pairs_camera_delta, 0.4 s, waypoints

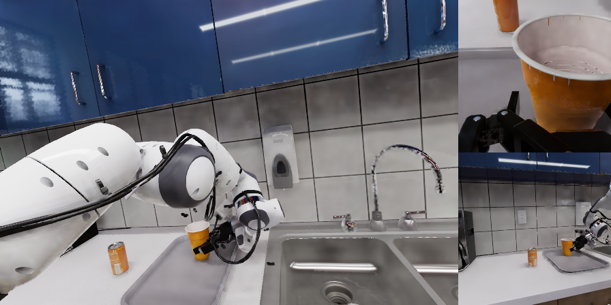R -114 349 842, -85 47 25, 23 -11 97, 87. Camera 469, -14 -98 -11

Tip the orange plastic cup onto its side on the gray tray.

position x=+0 y=+1 z=+4 rotation rx=+1.3 ry=+0.4 rz=-0.6
